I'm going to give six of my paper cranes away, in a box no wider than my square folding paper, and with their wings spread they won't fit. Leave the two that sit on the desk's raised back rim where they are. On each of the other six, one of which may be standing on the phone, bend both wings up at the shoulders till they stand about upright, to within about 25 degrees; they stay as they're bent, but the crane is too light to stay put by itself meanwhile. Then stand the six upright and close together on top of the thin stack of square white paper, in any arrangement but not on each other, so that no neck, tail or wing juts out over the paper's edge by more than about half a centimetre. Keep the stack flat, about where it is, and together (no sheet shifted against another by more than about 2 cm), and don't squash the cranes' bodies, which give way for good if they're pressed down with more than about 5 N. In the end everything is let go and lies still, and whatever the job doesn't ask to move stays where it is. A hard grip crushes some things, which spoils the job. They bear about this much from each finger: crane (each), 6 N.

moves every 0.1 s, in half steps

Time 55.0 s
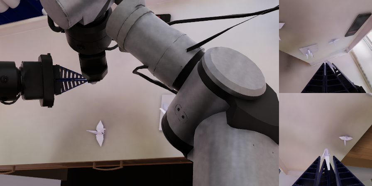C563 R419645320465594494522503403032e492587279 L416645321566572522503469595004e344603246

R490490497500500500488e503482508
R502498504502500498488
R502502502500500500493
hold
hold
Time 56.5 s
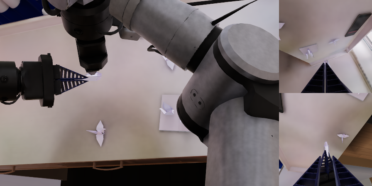C563 R425634322466594495523503403029e498581282 L416645321566572522503469595004e344603246

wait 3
R507504511500502502500e504504498
R527516542503508508500e511516493
R556536578507516513500e521532485
R593564593507522515500e530544480
R624590587505526512500e534550474
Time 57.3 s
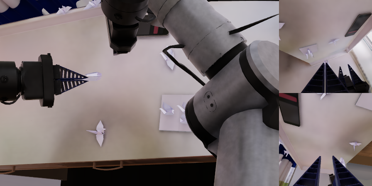C563 R440644339458591505512511401029e502587279 L416645321566572522503469595004e344603246

R646614563504526506500e536552469
R644618531500522502500e532546468
R620604503496518500500e526536474
R573568493496512500500e517524481
R528528496e507510492
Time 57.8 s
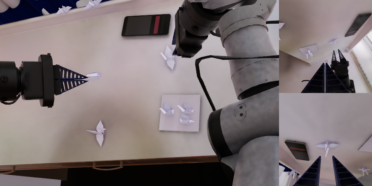C563 R468667344459590511497511401029e509596273 L416645321566572522503469595004e344603246

R506504500
hold
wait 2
L511502493500502506500
L521506487499504514500
L536508479498510524500
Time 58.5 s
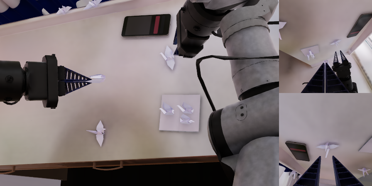C563 R468668344458590512496511401029e509596273 L419647319561577520507470595004e346603249

L544510473498512530500
L552510470498514532500
L554512468498514534500
L554512468498514534500
L554512468498514534500
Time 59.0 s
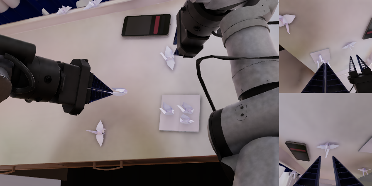C563 R468668344458590512496511401029e509596273 L432650311536593512524479595004e357600262

L552512470498514534500
L552512470498514534500
L550514470497512536500
L550514470497512536500
L550516472495512536500e599458543
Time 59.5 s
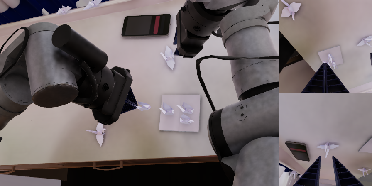C563 R468668344458590512496511401029e509596273 L446654302506600505540492591004e380596274

L548516473495512536500e606450536
L537538485500508526500
L531562488501504516500
L516568495499500508500
L512560499e520496499
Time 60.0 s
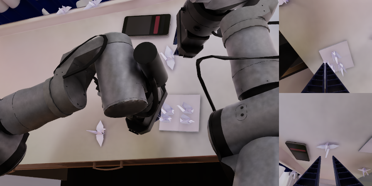C563 R468668344458590512496511401029e509596273 L455666298491600504545500589004e398592276

L504546500e510490505
L498530506
L500514502
L500506500
L498502502500500500507
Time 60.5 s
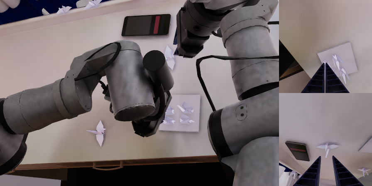C563 R468668344458590512496511401029e509596273 L456671298491599504545501589005e399591276

L498502502500500500507
L498502502500500500505
hold
hold
hold
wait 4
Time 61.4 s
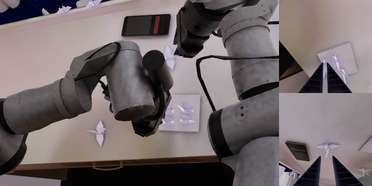C563 R468668344458590512496511401029e508596273 L456672298491599504545501589011e399592276

R492518503500500500489
R481538507500502500489
R478540504500502502493
R484536503
R492518501
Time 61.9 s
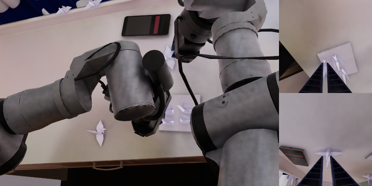C563 R465676345458590513496512401019e503593275 L456672298491599504545501589011e399592276

R494504500
hold
hold
hold
hold
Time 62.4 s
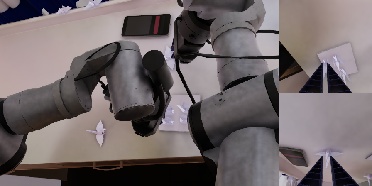C563 R465676345458590512496512401019e503593276 L456672298491599504545501589011e399592276

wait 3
R498500500
R494500500
R496500500
hold
hold
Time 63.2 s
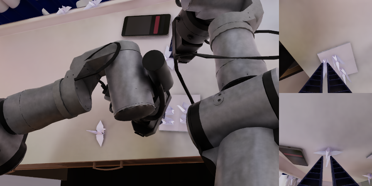C563 R464676345458590512496512401019e502593276 L456672298491599504545501589011e399592276

hold
R502500500500500498488
R500500500500500498488
R500500500498500500495
hold
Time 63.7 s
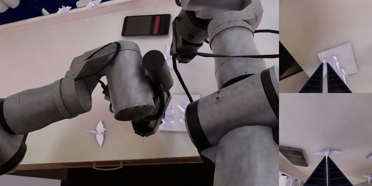C563 R464676345458590512496511401004e502592276 L456672298491599504545501589011e399592276

Re502504498
Re504508496
Re504506496
Re504506496
Re504506496
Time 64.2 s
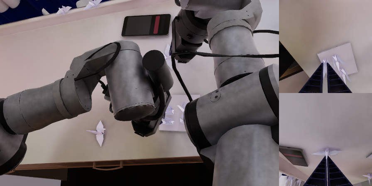C563 R464676345458590512496511401004e502592276 L456672298491599504545501589011e399591276

Re504508494
Re504508494
Re504508494
R497480492e522532478 L502478498
R497460488e537544467 L504456498
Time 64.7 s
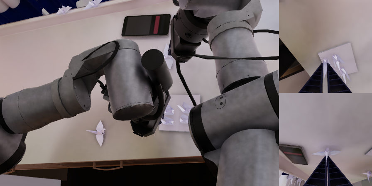C563 R463673344458590511495510401004e504595274 L455669298490599504545501589011e398590277

R500436476506500504500 L508428501
R496420466507502509500 L508414501500500496500
R494418447511504517500 L503426514499496482535e454454527
R491414437514506525500 L496446526498492470535e424464521
R495426435514506525500 L485468535498488468521
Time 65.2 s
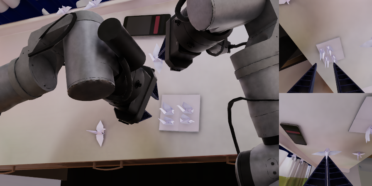C563 R460653332446582519490516402004e517609258 L455653302505600503540495592043e388583281

R494432443514506523500 L490484525496488466505
R497452458509506517500 L488494525496488466500
R502468470505504510500 L490492525496490466500
R501484486504502506500 L488492525494490466500
R502496496 L488492525495488464500
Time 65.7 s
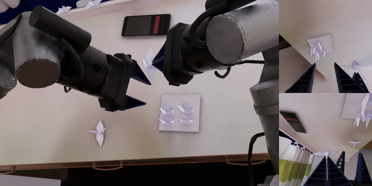C563 R460643324437574526484521403004e520615246 L453650309537593502528487595045e369588276

L486492527495486464500
L486492527494488466500
L486492529496488466500
L486494531494486466500e473540460
L486494531494486466500e483540461
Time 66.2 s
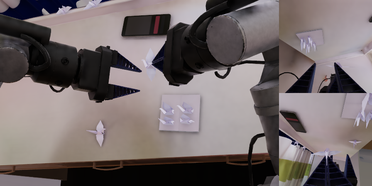C563 R460643324437573526484521404004e520615246 L449648316562579503515484598045e359595267

L488492531495486464500
L488494527494488468500
L488496525494488471500
Re508496503 L493494520495492480500
Re508496503 L493496514497494486500
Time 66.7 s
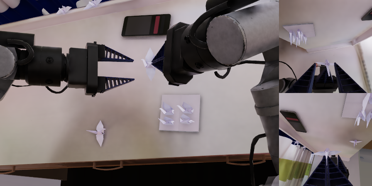C563 R460643324437573527484521404004e521615246 L446647323580560508501486599045e357602261

L500496506499498492500
hold
L504498498
L504496498
L504496498
L504498498
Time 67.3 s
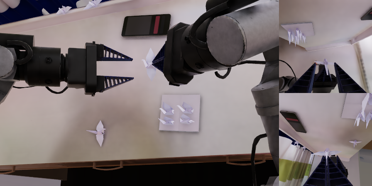C563 R460643324437573526484521404004e521615246 L446646324582557508500486599045e358603260

L504498498
hold
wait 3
L512504503502506502500
L524508506504512504500
L531512508504514504500
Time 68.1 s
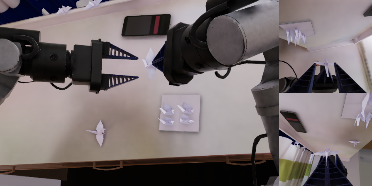C563 R460643324437573526484521404004e521615246 L450647324581558504506484599045e362602263

L531514510502514506500
L532512504500508504500
L532510502
L522500498
L514484497
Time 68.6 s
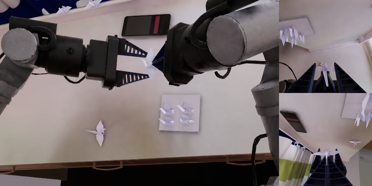C563 R460643324437573526484521404004e521615246 L457648325580559500511485598046e369601268

L508478497502502500485
L506476496502502500485
L504478496502500502492
L504480496
L504488498502500500490
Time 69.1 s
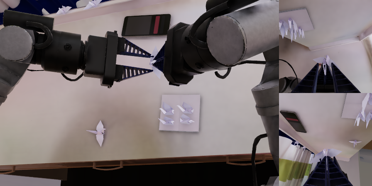C563 R460643324437573526484521404004e521615246 L459643324580560500512484598032e367600268

L502494500500500500490
L498500502500500500495
hold
hold
hold
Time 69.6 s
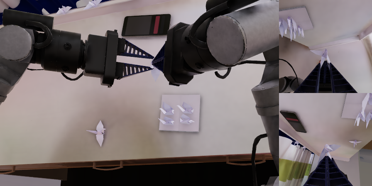C563 R460643324437573526484521404004e521615246 L460642324580560500512484598024e367599268

L486496501500500500506
L474492502500500500506
L460486503
L452482500
L456484501
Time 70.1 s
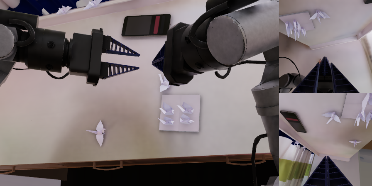C563 R460643324437573526484521404004e521615246 L451639324580560500512484598029e362598267

L462486501
L480492501
L492500501e500506496
L500502498
hold
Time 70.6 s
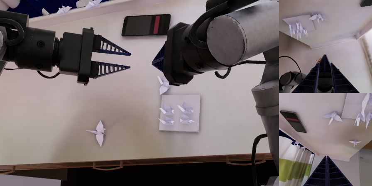C563 R460643324437573526484521404004e521615246 L448637324580560501512483598029e360598266

hold
hold
R502512500496504496515
R504522500492508493515
R504532496487512491508
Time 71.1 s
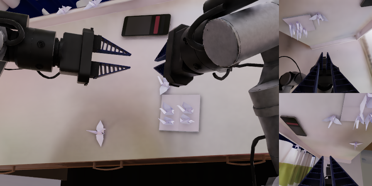C563 R461647324441577526480518404017e521615246 L448637324580560500512483598029e360598266

R504542496483514489500
R504548496483516487500
R506550496481518485500
R506550494481518485500
R504550496481518487500
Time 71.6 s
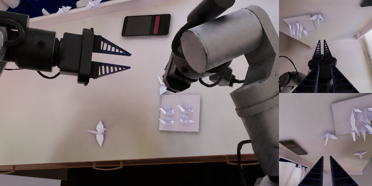C563 R463660323456587521465505407017e518616248 L448637324580560500512483598029e360598266

R504546494483516489500e497492516
R504540496485514489500e501490518
R506530498489508489500
R502520500492506493500
R500510500
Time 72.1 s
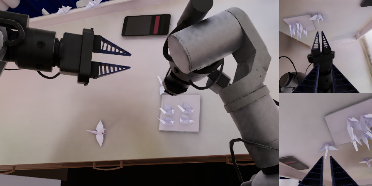C563 R464668322465593515456498410017e516614251 L448637324580560500512483598029e360598266

hold
hold
hold
R492518503500504500500
R484536505500506500500
R482540501
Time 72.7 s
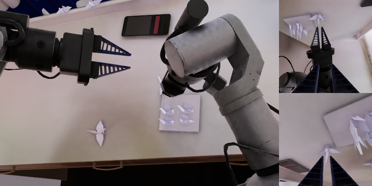C563 R462673323466593516453498412017e514615250 L448637324580560500512483598029e360598266

R488536503498504500500
R494520502
R496504500e508496503
Re510496503
hold
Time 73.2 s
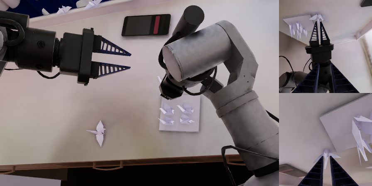C563 R461676323466593516452497412017e514615250 L448637324580560500512483598029e360598266

hold
hold
R502498502500500500488
R502498502500500500488
R502500500
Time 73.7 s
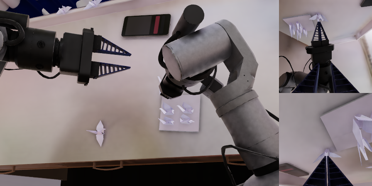C563 R461676323466593516452497412005e514615251 L448637324580560500512483598029e360598266

hold
hold
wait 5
R504480502 L500506500500498500517
R510460505 L502512500498496500517
R511434513506492504500 L504518500498494500509
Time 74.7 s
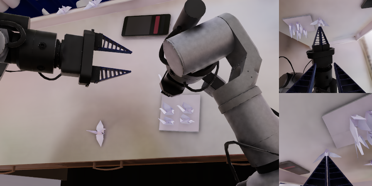C563 R462673323466593515452497412004e515614251 L448638324580560501510484598044e360598266

R511422513509484509500 L506520502500494502500
R509434511511478511500 L506524500500492502500
R502452506513474515500 L508526501498492500500
R502462504513472515500 L506528498498494500500
R504464506513472515500 L506524502498492502500
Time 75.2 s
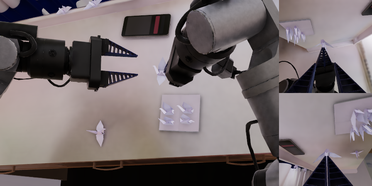C563 R463657324451586514476502403004e521611254 L449645325579561506503485599045e361602263

R502462506513472515500 L504522502498492502500
R502462504511474515500 L506516500
R504466504509476515500 L504514500500496500500
R504470504509478513500 L502512502
R502478504507484509500 L502506498
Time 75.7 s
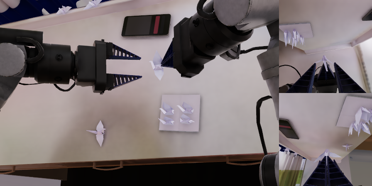C563 R464649325438578509497509400004e524607257 L450648325579561509500486599045e361603262

R500484504506490506500 L500502500
R500492502e512490505
Re510492503
hold
hold
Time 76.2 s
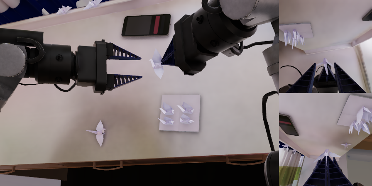C563 R464647325435576508501512401004e525605258 L450648325579561509500486599045e362603262

hold
L518510501498498504500
L538518503496498506500
L548516501496500504500
L542516505
L534502502
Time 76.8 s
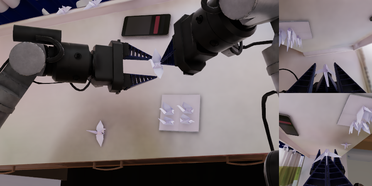C563 R464647325435576508501512401004e525605258 L459653325577564508499489599045e368604265

L528488500
L520476499502500500486
L516470497500502500486
L510470499500502500492
L510470501
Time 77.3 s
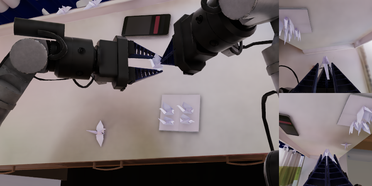C563 R464647325435576508501512401004e525605258 L463648325577564508499489599032e369602266

L506484500502500500490
L502494500502500502490
L498498502500500500494
hold
hold
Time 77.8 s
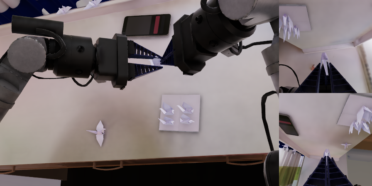C563 R464647325435576508501512401004e525605258 L464646325577564508499489599022e368602267

hold
L488494499500500500508
L476488498500500500508
L462482497
L456478497
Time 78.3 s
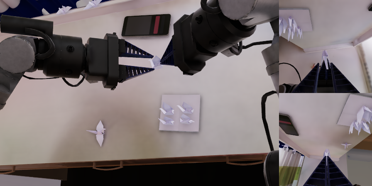C563 R464647325435576508501512401004e525605258 L458643324577564508499489599029e365601266

L458480499
L464482497
L480492499
L494498500e502508496
Le506508496
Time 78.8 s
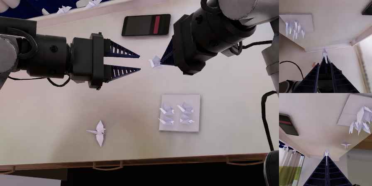C563 R464647325435576508501512401004e525605258 L452640324576564508499489599029e360600264

hold
hold
hold
R513508489496504494500 L483508491500500504488
R524516480495508488500 L465516479500500506488
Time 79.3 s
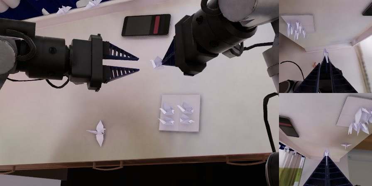C563 R465648324438578509499510401004e526606256 L450641322576565508499489599022e358601262

R541526465493512481500 L438530465499500512493
R549532455492516475500 L423536456497502514500
R556538448490516473500 L413540452497502516500
R556538446490516473500 L411540449497502516500
R537556461491512479500e527502466 L410542447499502516500
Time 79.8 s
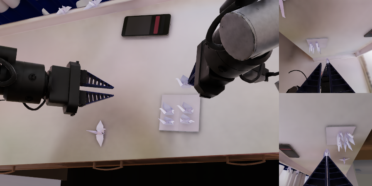C563 R479657313458590510485504401004e533608247 L429651311567574505502491600018e345599252

R512572475495506488500e510506475 L410542447499500518500e454496445
R497574484496504494500 L412544447496502522500e461494451
R487564491 L413544450496502522500
R488546497 L419542456496502524500
R494534498 L427540457496502526500
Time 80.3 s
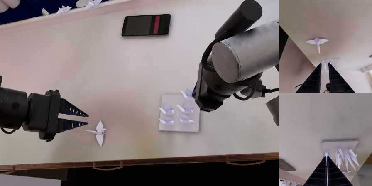C563 R478671311462592510482503402004e532611244 L409661299552585503505494600018e336597242

R496518498 L448530468497502520500
R496506496 L464522475497502514500
R498502498500498500506 L481510489499500508500
R498502498500498500506 L492504495
R498500498500500500505
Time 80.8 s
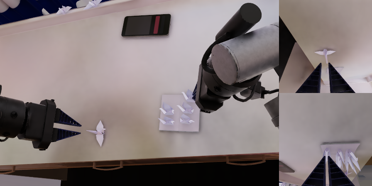C563 R478673311462592509482503402008e531611244 L401666294543590501506496600018e333594240

hold
hold
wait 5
L510518501498496500500
L522536500498490500500
L528538500500492498500
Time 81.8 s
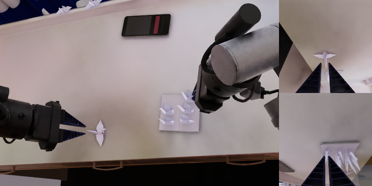C563 R478673311462592509482503402010e531611243 L403671294542591502502497600018e335597239

L522532500
L512518501
L506504500
L504498502
L504498502
L504498502
L504498502
L504498502
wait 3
L504500502
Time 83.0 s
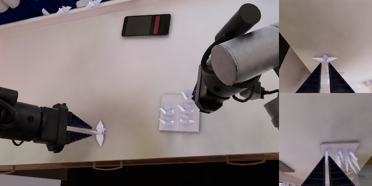C563 R478673311462592509482503402010e531611243 L405674294543590503501497600018e337599239

L508500503
L504500500
hold
hold
hold
L500502500500498502488
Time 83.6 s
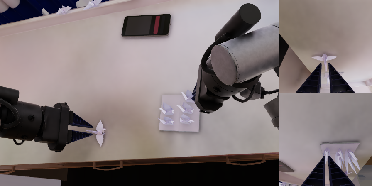C563 R478673311462592509482503402010e531611243 L406674295542591503501496600015e337599240

L500502500500498502488
L500500498500500500495
hold
hold
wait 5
R508480499 L504478506
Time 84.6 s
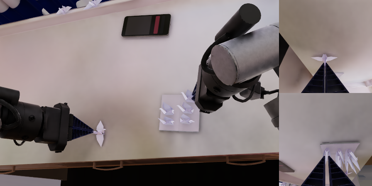C563 R478673311462592509482502402010e532611244 L406673294542591503500497600003e337599240

R514458497 L507456511
R518430499502498502500 L520432530504502494500
R512414499504496504500 L527420540507502488500
R471424510507494517536 L538416559509500481500
R429444517510488529536 L545422567514500477500
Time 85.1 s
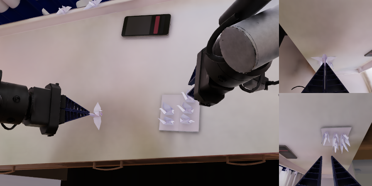C563 R475656311453588510486504401032e534609245 L413656304551586507500491600003e337596245

R404464519510486533522 L545432567514500477500
R400476521510488533505 L544438561512502477500e528516524
R396480519509488535500 L533454548509500483500e525514518
R399482517509486535500 L522468534505500488500
R406482517508488531500 L511484517502500494500
